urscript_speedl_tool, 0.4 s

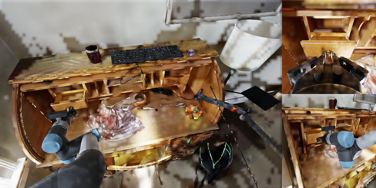R -461 685 487, -20 35 92, 98 0 22, 20. Camera 1054, 0 74 67, 100 1 0

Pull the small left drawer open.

speedl(in_tool([-0.015, 0.000, -0.040, 0.00, 0.00, 0.00]), a=5)
rq_move(254)
